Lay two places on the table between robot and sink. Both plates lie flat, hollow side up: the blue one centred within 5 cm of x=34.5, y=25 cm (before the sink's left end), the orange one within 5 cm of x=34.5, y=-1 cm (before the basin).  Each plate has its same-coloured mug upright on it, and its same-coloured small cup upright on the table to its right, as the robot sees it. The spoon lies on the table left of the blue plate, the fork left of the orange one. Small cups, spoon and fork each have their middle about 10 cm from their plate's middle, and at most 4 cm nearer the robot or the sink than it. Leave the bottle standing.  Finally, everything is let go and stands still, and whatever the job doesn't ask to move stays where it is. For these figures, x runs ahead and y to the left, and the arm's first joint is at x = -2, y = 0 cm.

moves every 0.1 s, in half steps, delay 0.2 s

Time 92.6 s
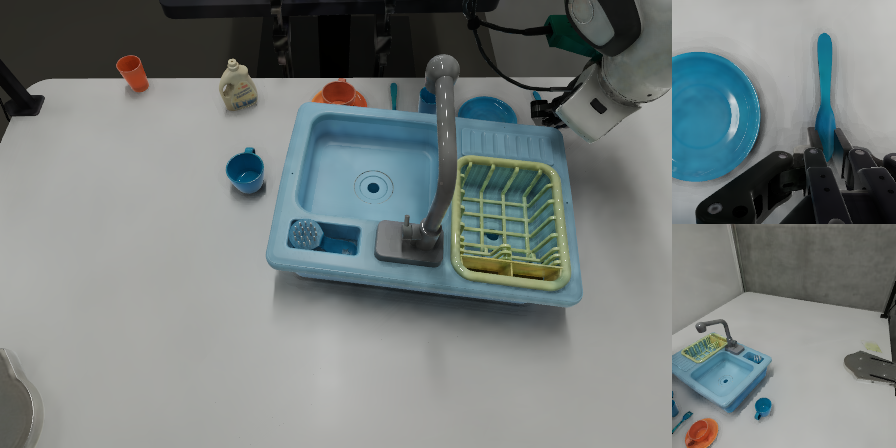C562 R590644375499593537600501502015e534492402

R498496501500500500540
R498496501500500500540
R498496501500500500540
R498498501500500500540
R496474502500500500534
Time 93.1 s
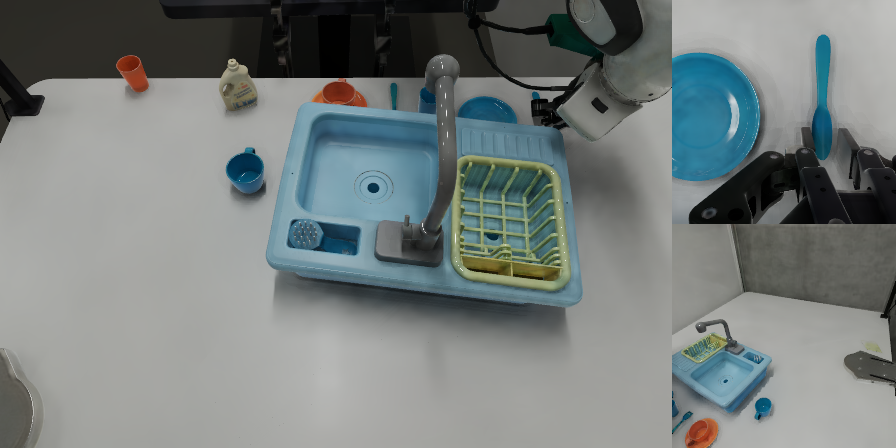C562 R590644375499593537600501503030e534492402

R496452502500500500525
R465430506497508504516
R433416513496516504507
R385416521491526509500
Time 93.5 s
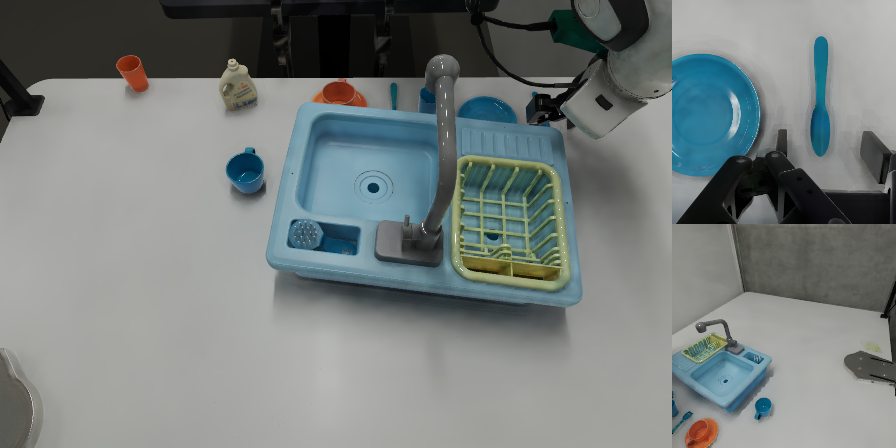C562 R590641374499593538600501502065e533489403

R351420527488532512500
R329432529486540516500
R322440532484544517500
R325448533482548518500
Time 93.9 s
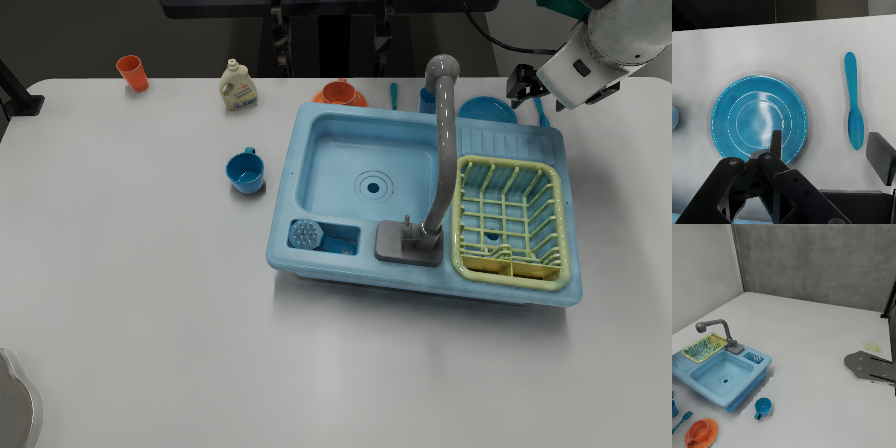C562 R576630375499593536600504492068e526477408

R326452532480548519500
R330456530478550520500
R332460530478552520500
R333462529478554520500
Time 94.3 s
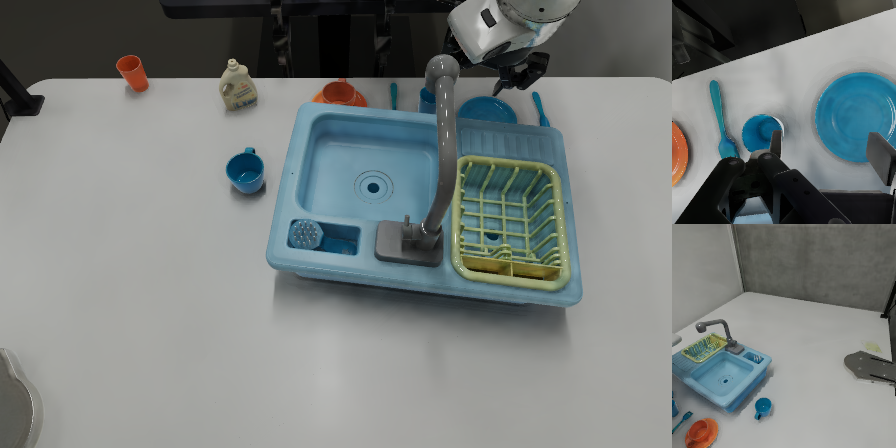C562 R549623379498595531595512470068e517464416

R333466527477556520500
R334468524477556520500
R333472522477554520500
R334476520477554520500
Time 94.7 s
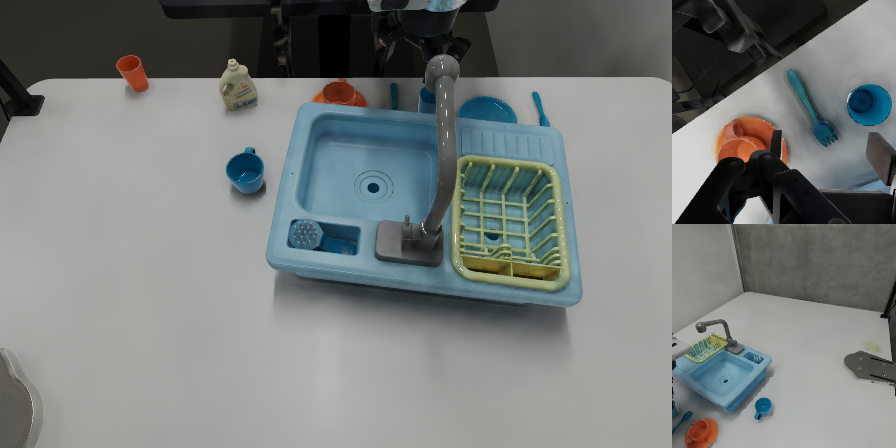C562 R523619383496597525581517444068e511456425

R335478519476554523500
R335482519478554522500
R339484517478554522500
R343488515477552520500
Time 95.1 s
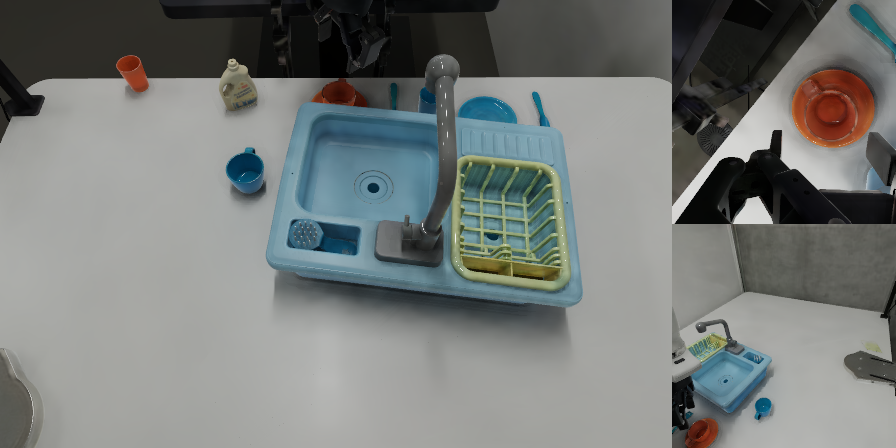C562 R496617387491598518560520422068e504452430

R345492512477552520500
R344496510478550520500
R342502509479548521500
R336510507482546522500
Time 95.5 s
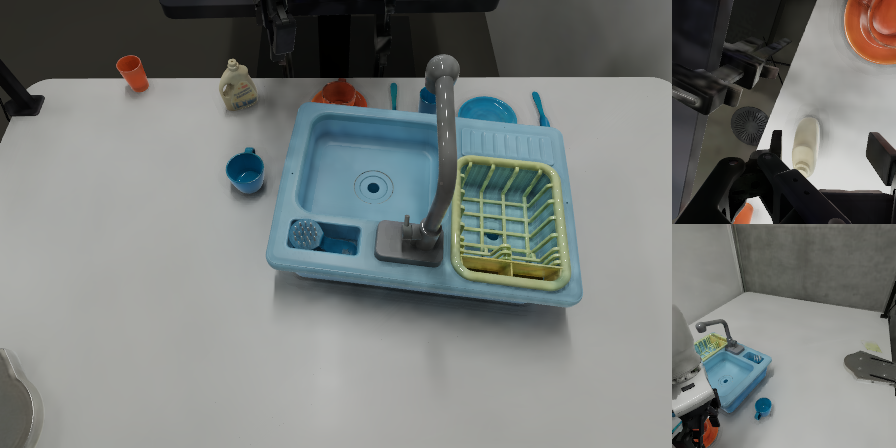C562 R470615391486598513533517407068e499451432

R330518508483544524500
R322524505485542523500
R314528503485540523500
R322532501488536521500
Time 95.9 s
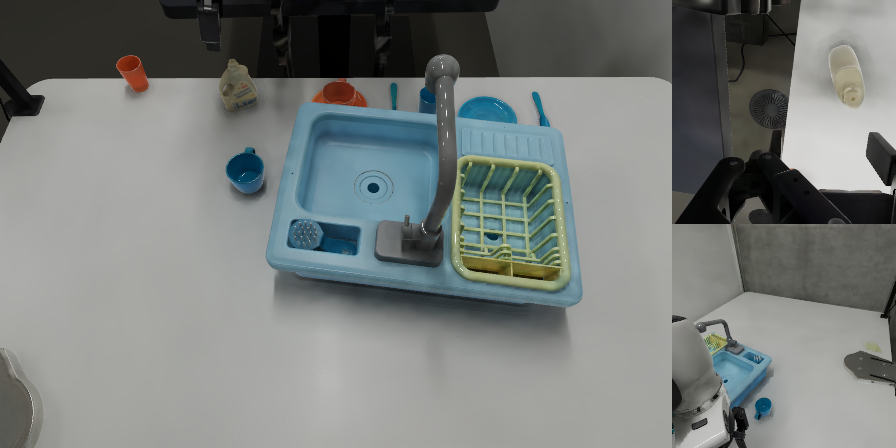C562 R448615395481598509507510401068e494454428

R334536497489532519500
R364538491492524515500
R388540486491518513500
R416540483492512511500
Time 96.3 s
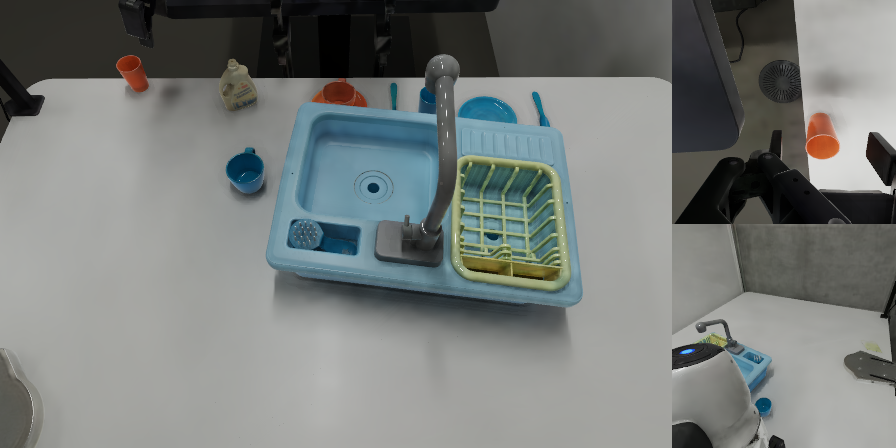C562 R423617399474596509486505401068e486460421

R435540481493508508500
R457532481495504507500
R471524478496502506500
R484516477496500504500
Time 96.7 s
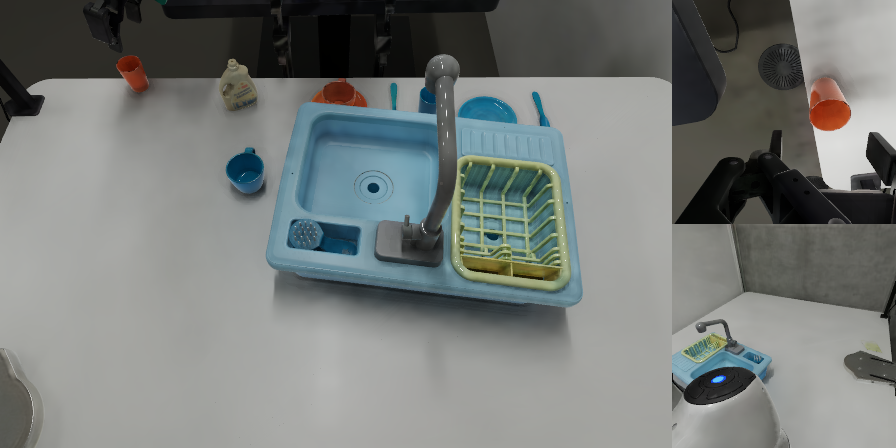C562 R411621400472596509479503402068e479465416

R490512476496500504500
R491510478496500504500
R489508478496500504500
R491508482
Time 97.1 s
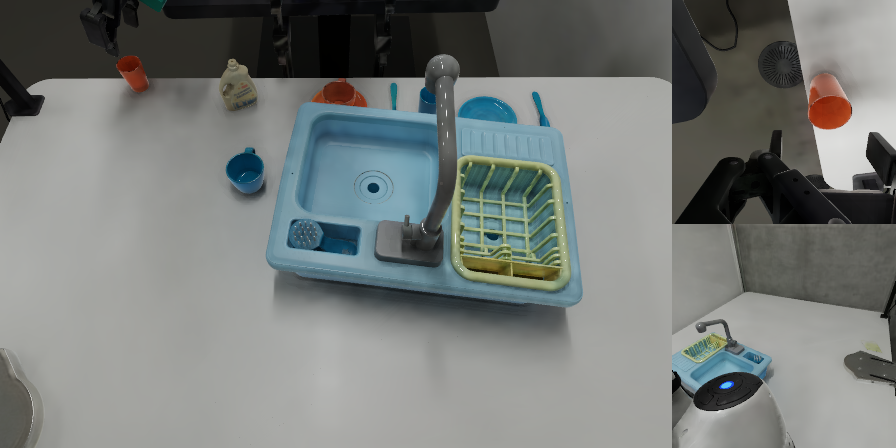C562 R410623400471595509478502402068e477467415

R493506490
R496504496
hold
hold
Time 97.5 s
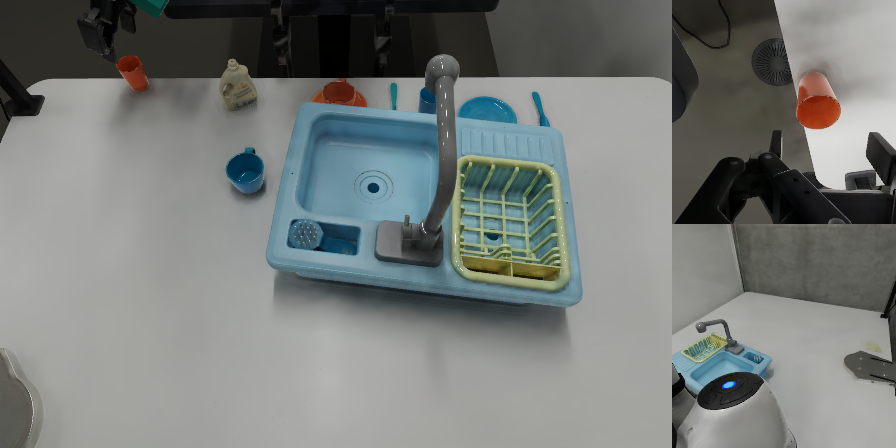C562 R409624397470595507478501402068e477468413

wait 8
R501518502
R501538502
R499554503
R497566504500498500500
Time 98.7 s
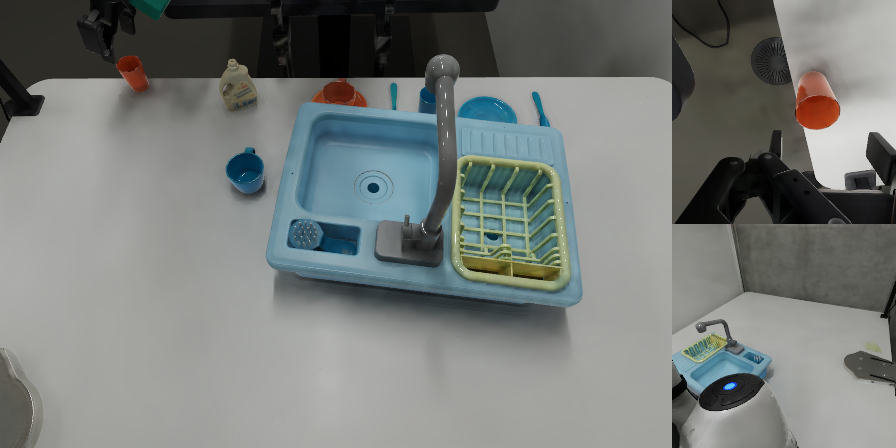C562 R409625397470595507478500402068e477470412

R493568504
R492564502
R493558499
R494550496
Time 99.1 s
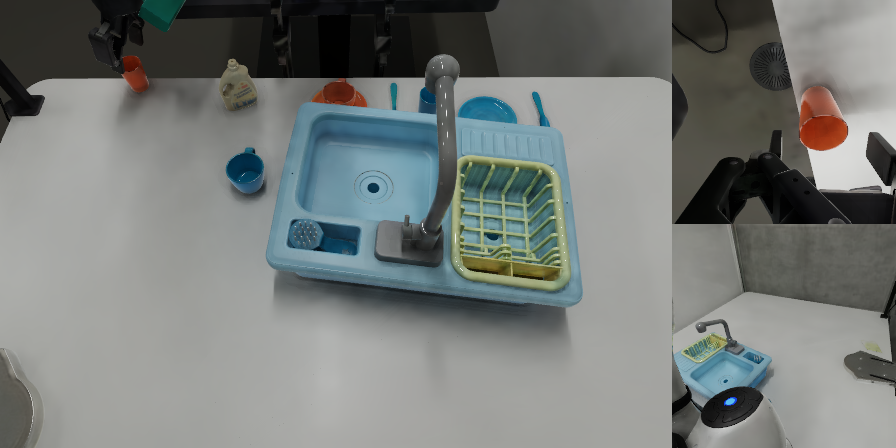C562 R409631398470595506478500402068e474474409

R494538496
R494526496
R495518498
R495514498
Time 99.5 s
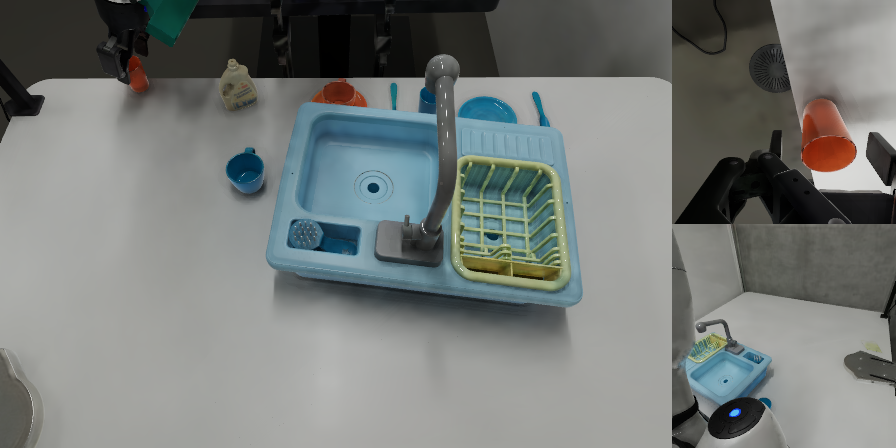C562 R409637398470595507479500402068e472479406

R497512499
R497512499
R498510501
R498508501
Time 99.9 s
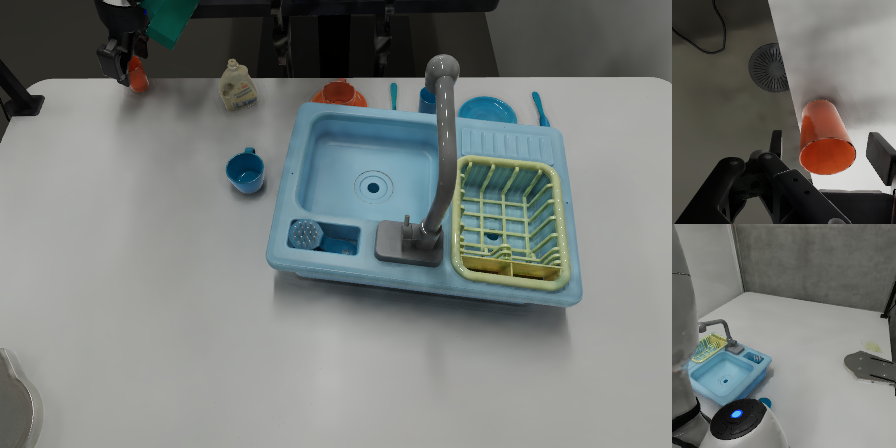C562 R409637398470595507479500402068e471480406

R498504501
hold
hold
hold
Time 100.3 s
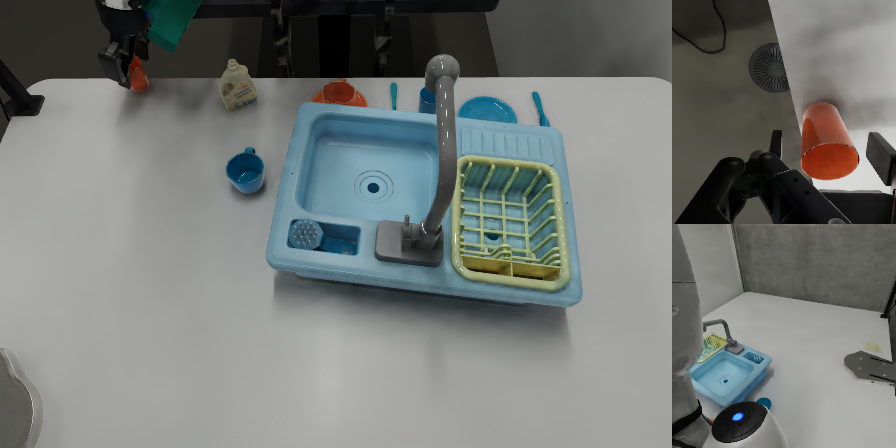C562 R408639398470595507479500402068e471482405

hold
R500498500500500500460
R502498499500500500460
R502498499500500500460
R502498499500500500460
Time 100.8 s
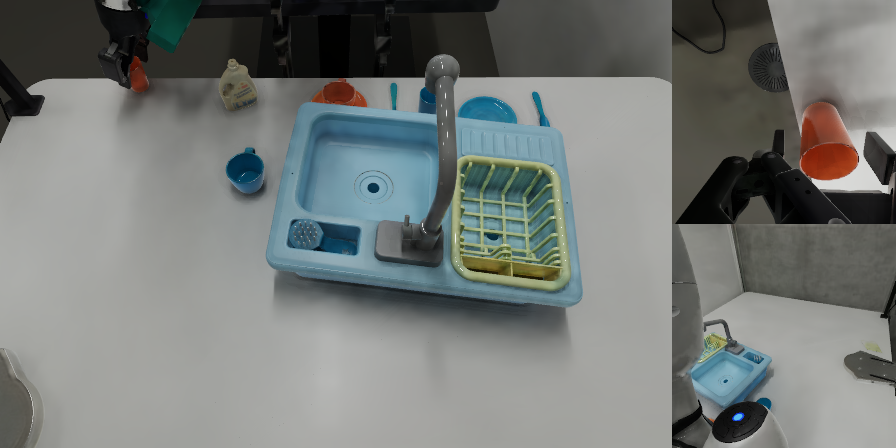C562 R408639398470595507479500402060e471482405

R502498499500500500460
R503498501502500499462
R503498501502500499462
R503498501502500499462
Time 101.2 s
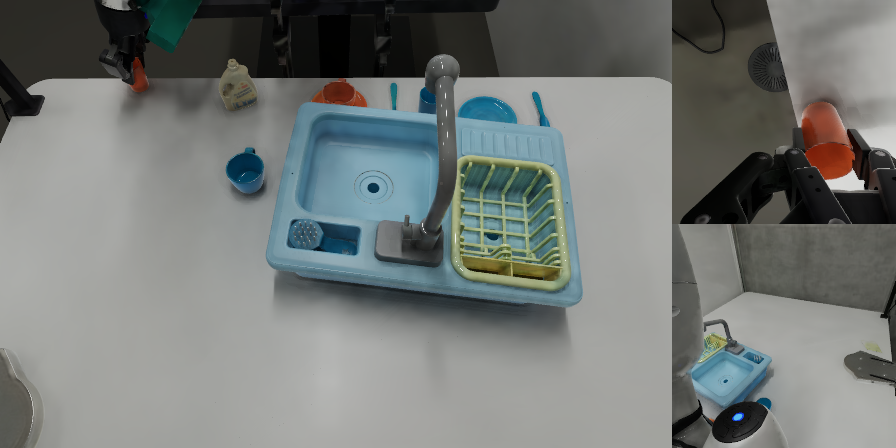C562 R408639398470595507479500402038e471482405

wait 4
R505476497
R508452494502504499490
R531420467500512500490
R555394444500518500490
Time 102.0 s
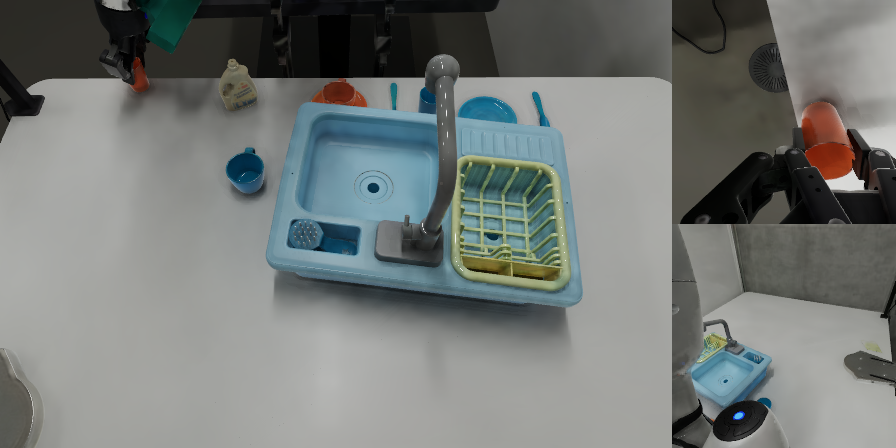C562 R408638397470595507478501402038e472480405

R590388420499526498490
R614392406499532498490
R631408404497536499490
R631422408497540499490
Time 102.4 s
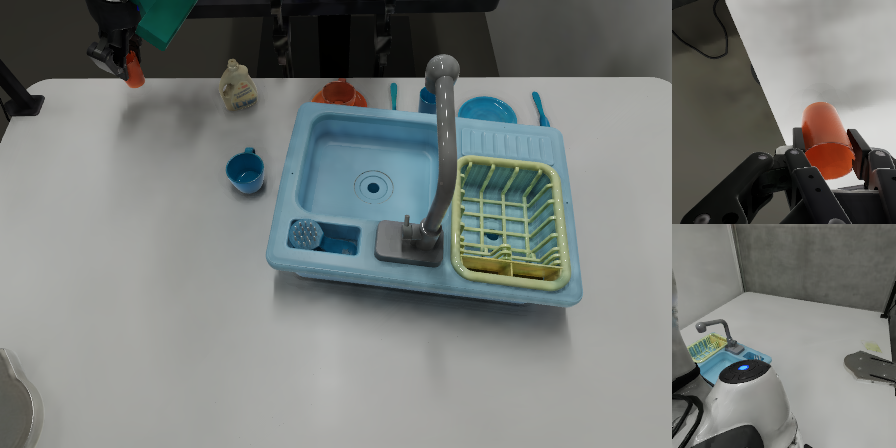C562 R415626387470595511470501405038e484472408

R632442419498542501490
R629454423499544503490
R633474443499544503490
R637490461500544504490
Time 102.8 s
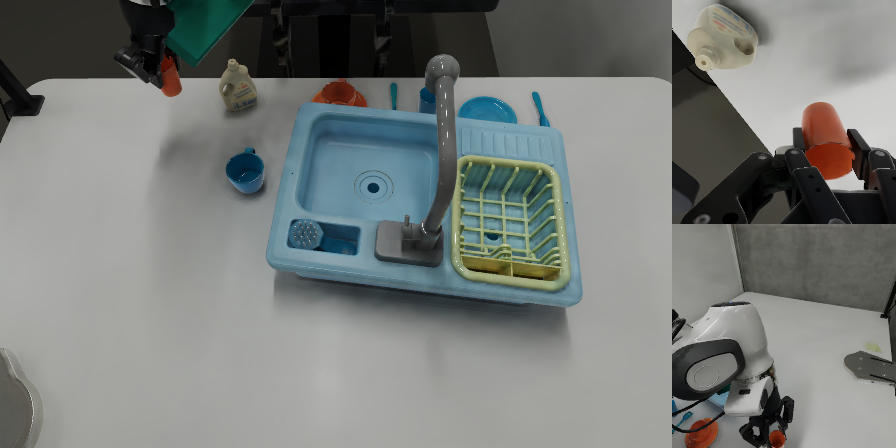C562 R438616373475595516452502412038e503464414

R631518507500542504490
R621540543500542504490
R591564576498538505490
R567580594498534505490
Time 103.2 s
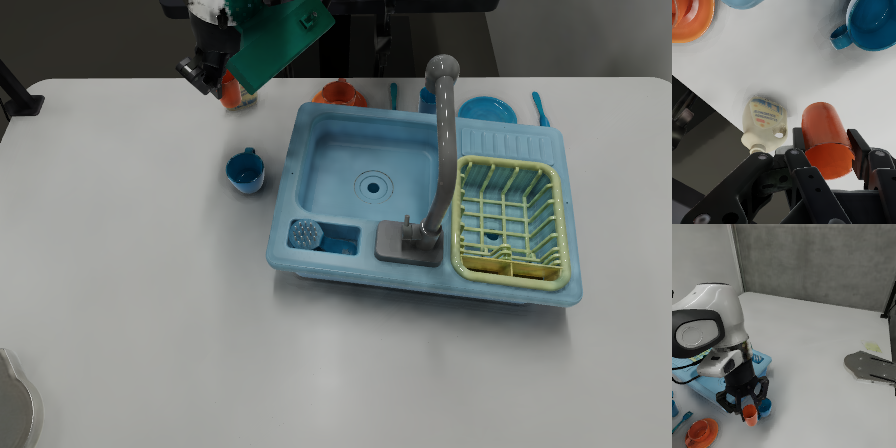C562 R462615368479595521435502424038e515463417

R530584583496526506490
R508580565496520506490
R489570537496512506490
R481562516495508507490
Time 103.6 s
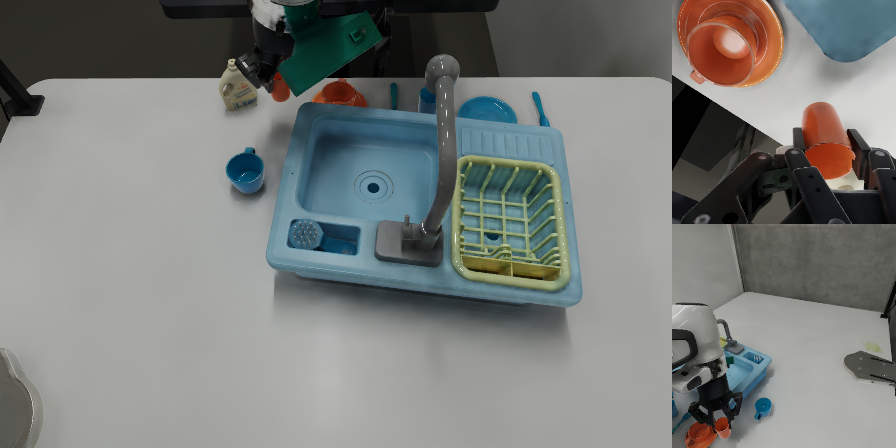C562 R477625381483595526424504435038e520465416

R476550501494506505490
R479544493494504505490
R479538488496502504490
R479534486496500504490
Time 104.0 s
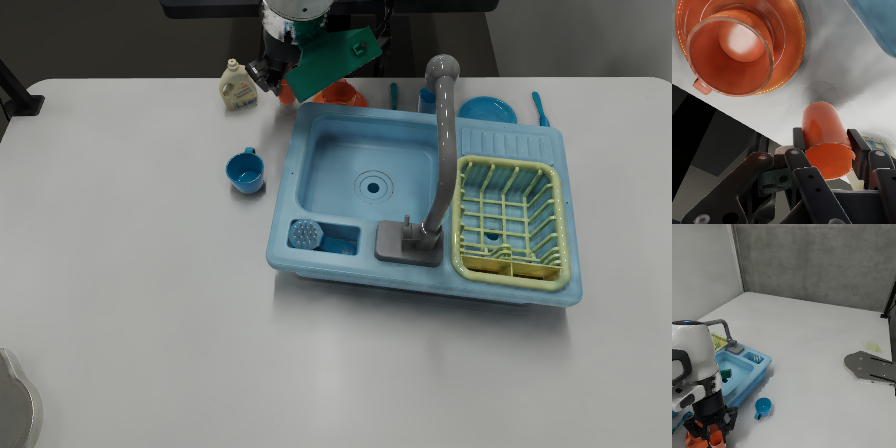C562 R478633386483595527421503438038e521470411

R479526484496500504490
R479520484495500503490
R479514486495500503490
R479510486495500503490
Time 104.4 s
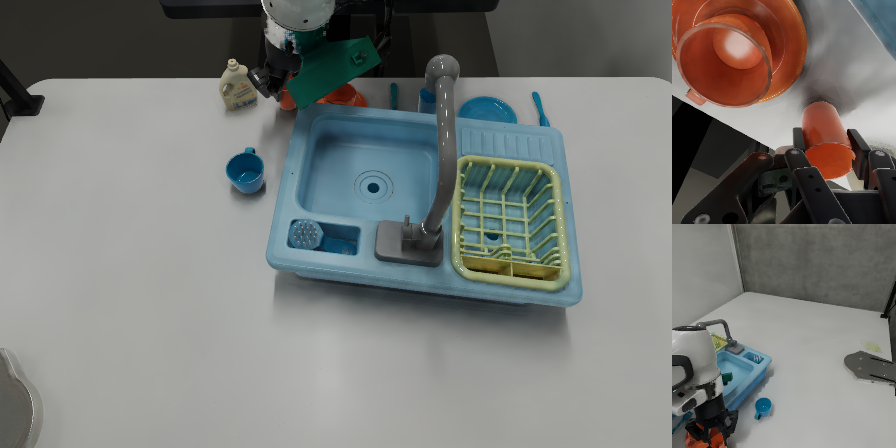C562 R478636386483595527421503439038e521473409

R479510488495500503490
R480510487495500503490
R482510491
R486508494
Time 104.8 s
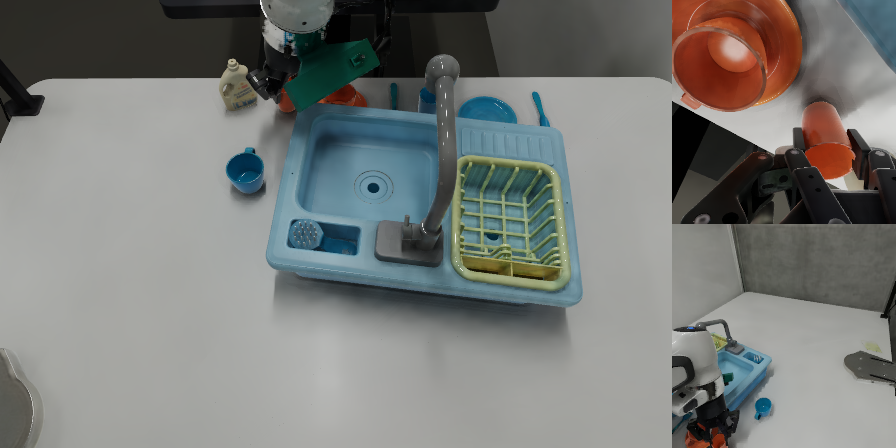C562 R477637385483595526421502439038e520474408

R494504496
hold
hold
hold
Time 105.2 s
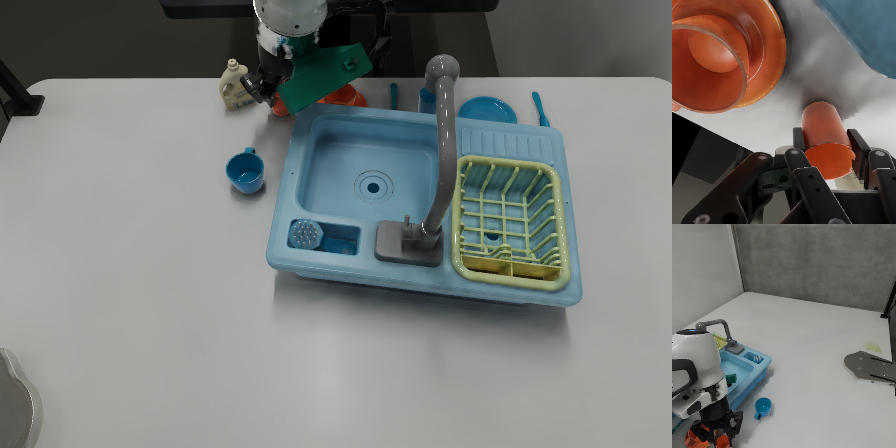C562 R475638384482595525421501439038e520475407

hold
hold
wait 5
R501496502500500500540
R501496502500500500540
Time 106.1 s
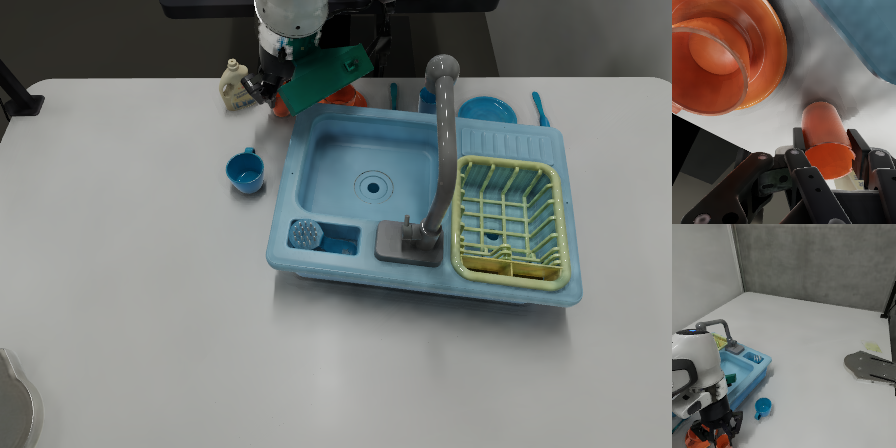C562 R475638384482595525421501439038e520475407

R501496502500500500540
R501496502500500500540
R499472503500498500531
R499448503500496500522
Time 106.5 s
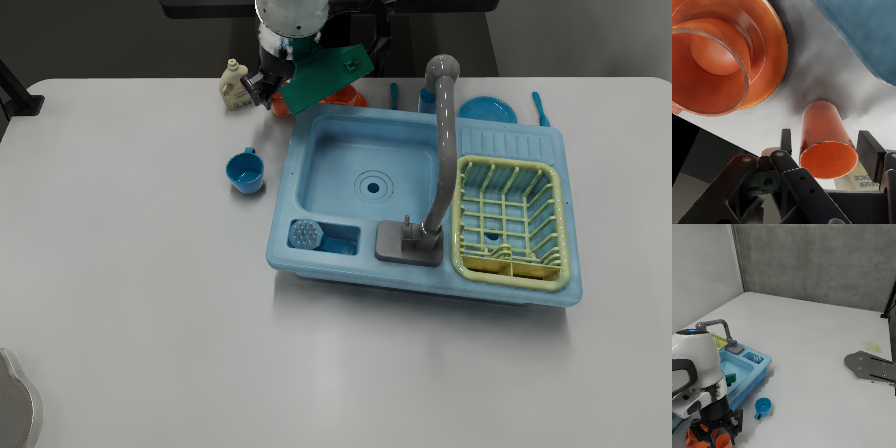C562 R475638384482595525421501439059e520475407

R512426507499470494513
R531412514500446487505
R543408519502422481500
R545408518500410478500
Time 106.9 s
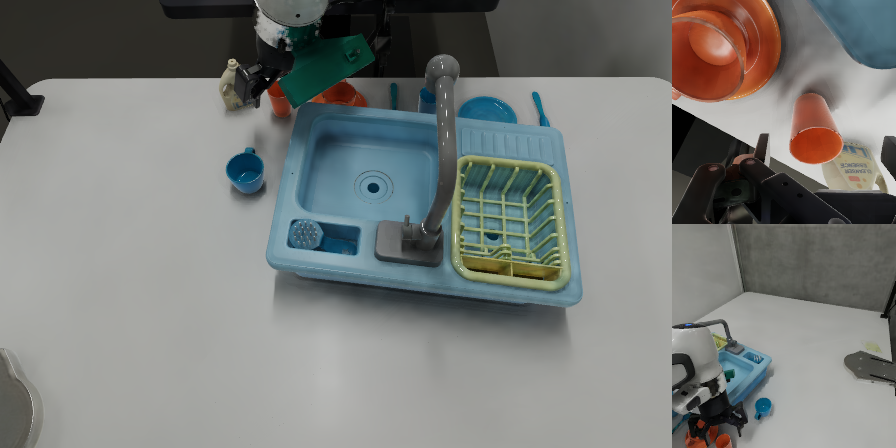C562 R474633383480595522426500433086e521471411

R538412508499404476500
R529418499498402474500
R515424486498400474500
R503430474498400474500
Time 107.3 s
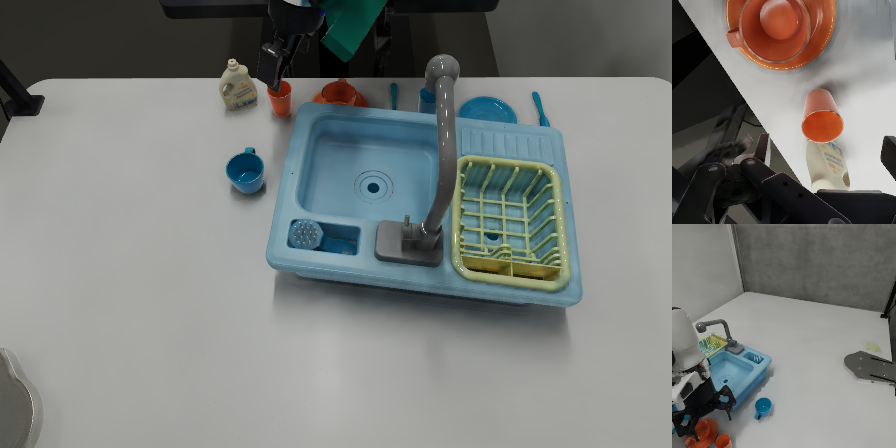C562 R480622383480597514462506408086e518460422

R487440460497400475500
R475450450497400475500
R465464439497400475500
R458474429496400478500
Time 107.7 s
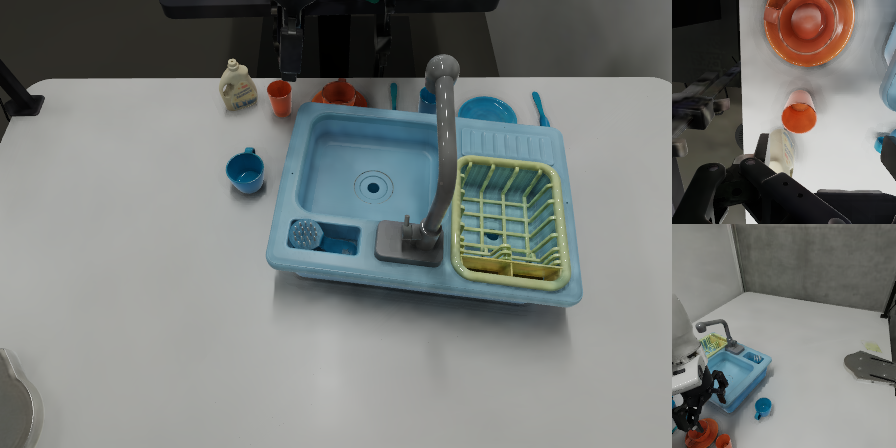C562 R481613378488599506513507401086e507452431

R445496407498420483500
R435516387500438487500
R437546377503462492500
R441576375504480496500
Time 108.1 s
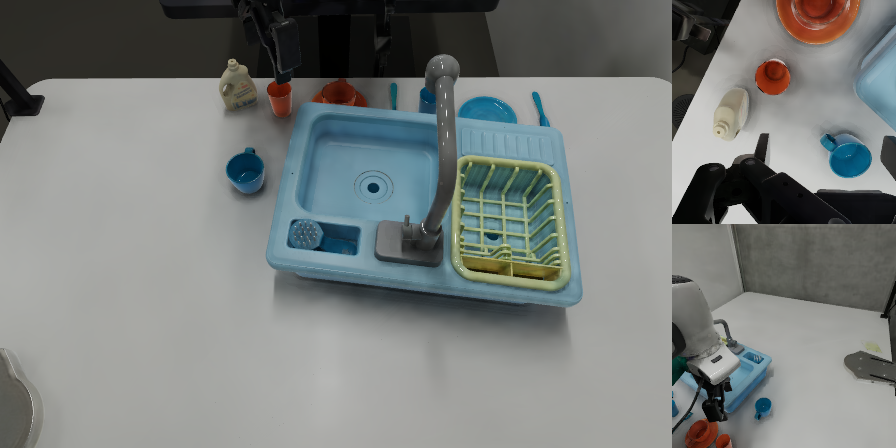C562 R474608368497600499556500417086e497452431

R460596397508490498500
R474606417508496498500
R488600439508498498500
R493586454505500497500
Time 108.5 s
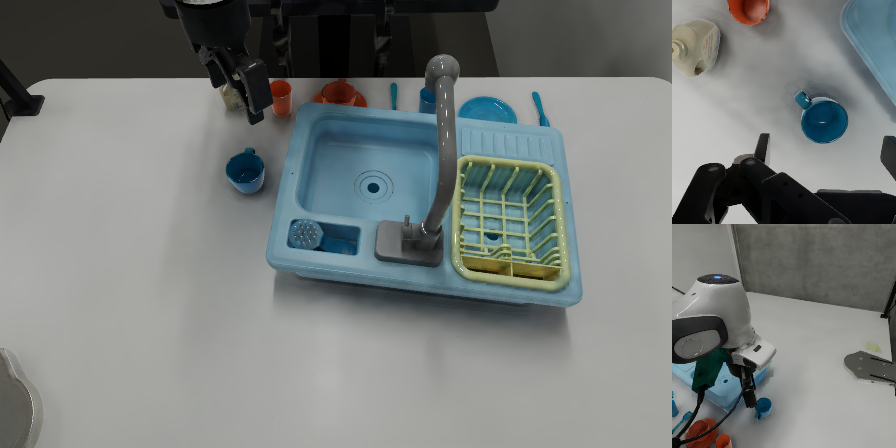C562 R466613353499600497566499425086e492458421

R494560470
R494540479
R495524485
R496516488
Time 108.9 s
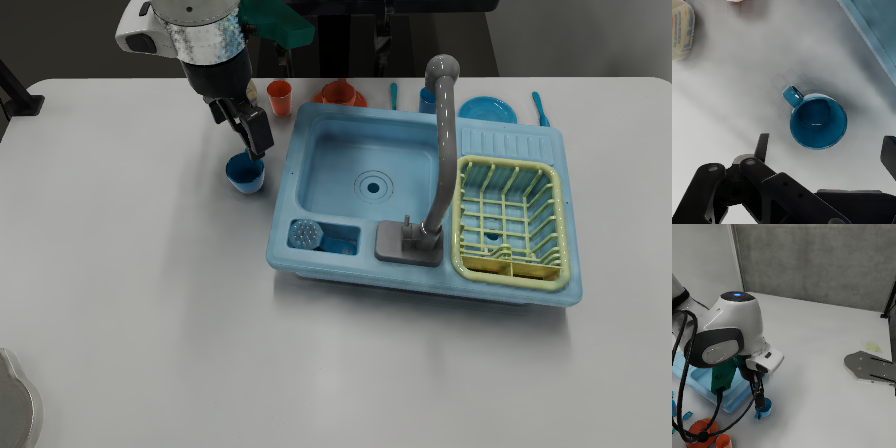C562 R465623347499600500566500425086e491466411

R497514490
R496514493
R497514495
R496512497
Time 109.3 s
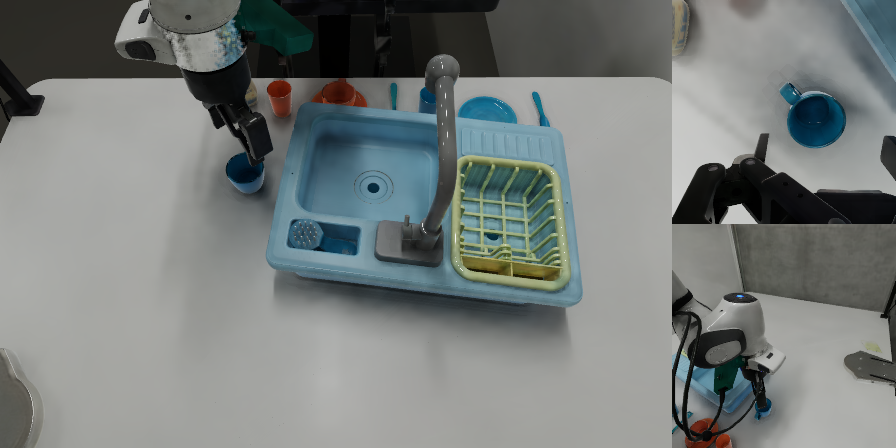C562 R465624346500600500566500425086e491468410

R499510498
R499504498
hold
hold
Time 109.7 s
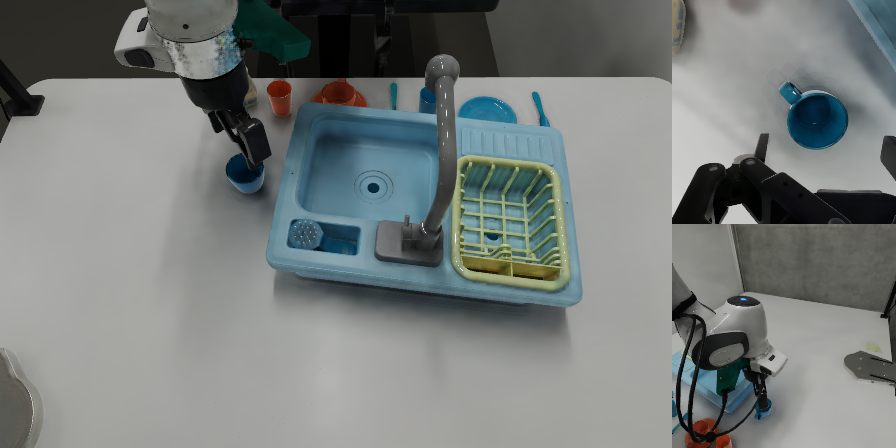C562 R465626346500600500566500425086e490469409

R501496502
R501496502
R501496502
R501496502
R501496502
R501496502
R501496502
R501514502
R501530502
R500546500
R499560498
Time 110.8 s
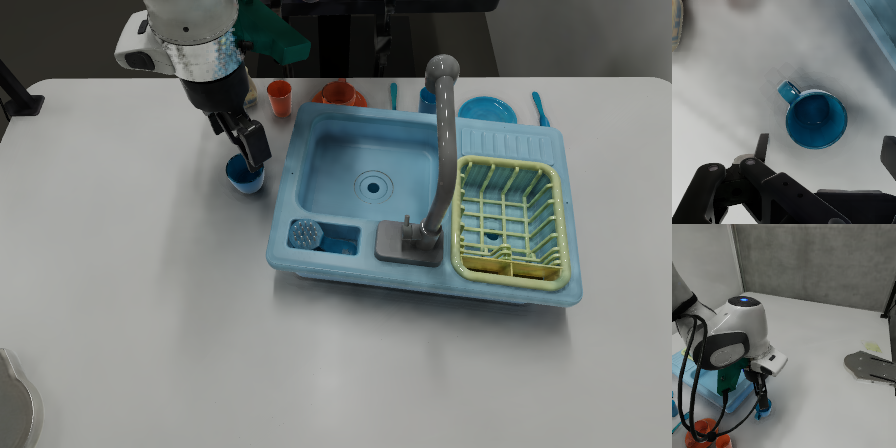C562 R465626346500600500566500425086e489470408

R496562497
R495560494
R494554492
R496550491
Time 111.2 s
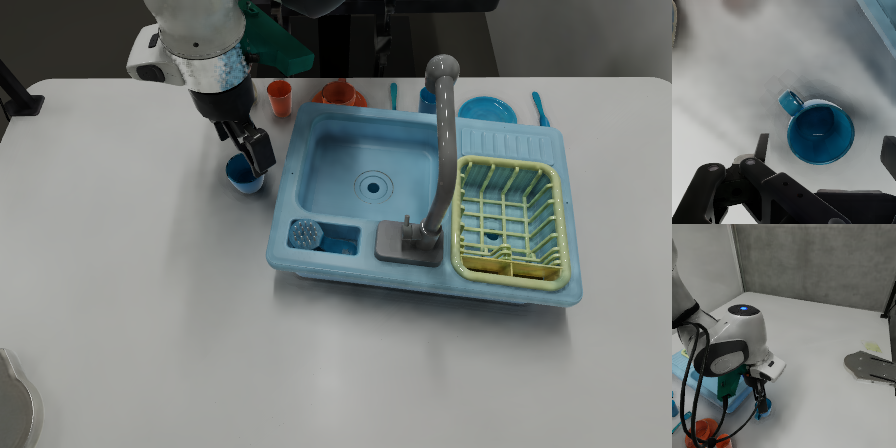C562 R465632347500600501566500425086e489473406

R496544491
R497540490
R497530490
R496522491
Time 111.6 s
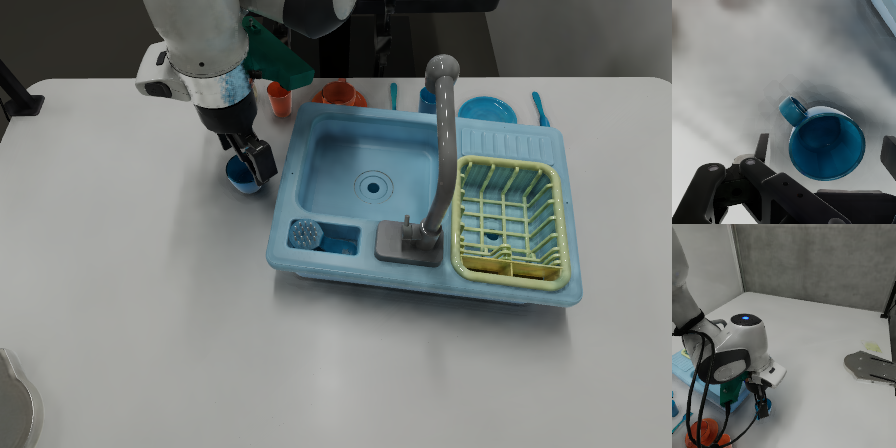C562 R465637347500600501566501425086e488477403

R496516493
R496512493
R497512495
R497512495
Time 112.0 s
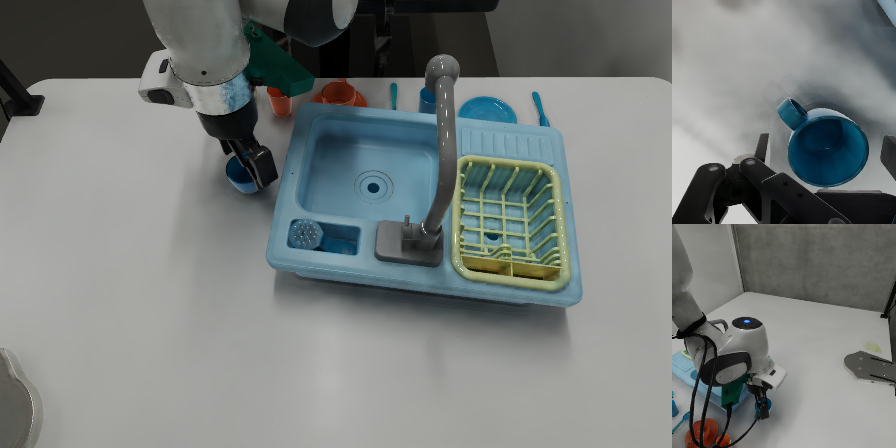C562 R465639346500600501566501425086e487479402

R498510496
R498508496
R499506498
hold
hold
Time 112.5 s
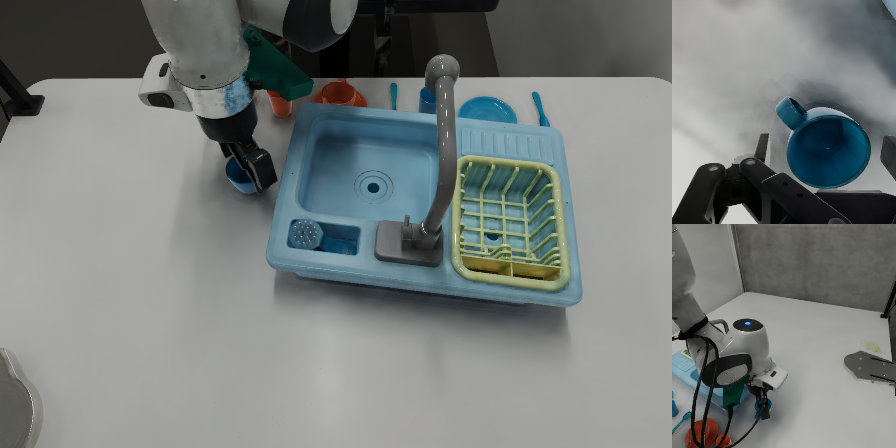C562 R465641346500600500566500425086e487480401

hold
hold
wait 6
R501496502500498500460
R501496502500498500460
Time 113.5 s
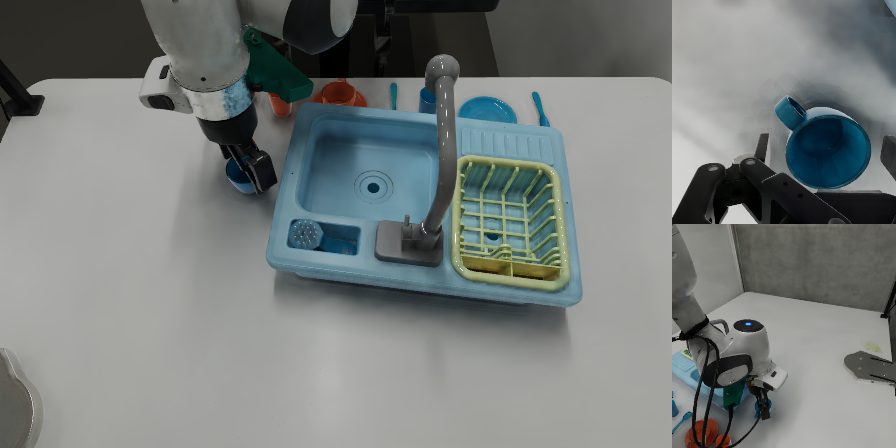C562 R465641345500600500566500425086e487481401

R501496502500500500460
R501496502500500500460
R501496502500500500460
R501498502501500502460
